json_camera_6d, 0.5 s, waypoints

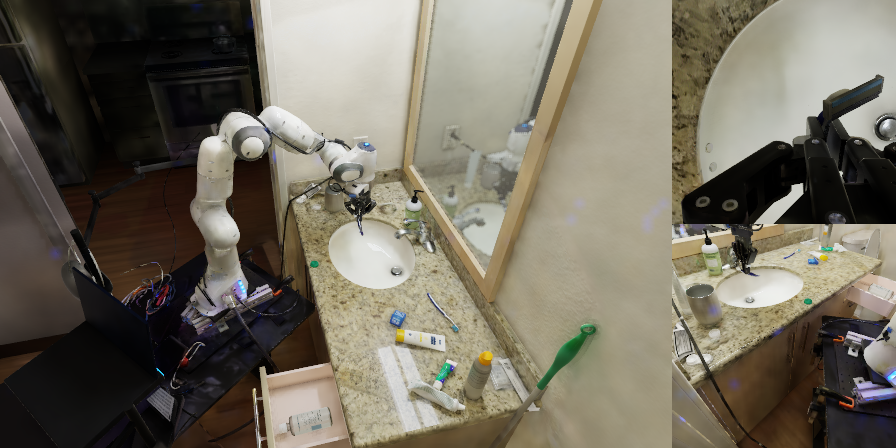R 94 -24 1764, -4 74 68, 99 -8 15, 11. Camera 1211, 0 -77 -64
{"arm": {"position": [0.094, -0.024, 1.764], "rotation": [-0.166, -0.673, 0.721, 0.985, -0.082, 0.151], "gripper": 0.011}}

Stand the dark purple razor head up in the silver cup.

{"arm": {"position": [-0.005, -0.231, 1.825], "rotation": [-0.049, -0.965, 0.259, 0.998, -0.038, 0.045], "gripper": 0.000}}
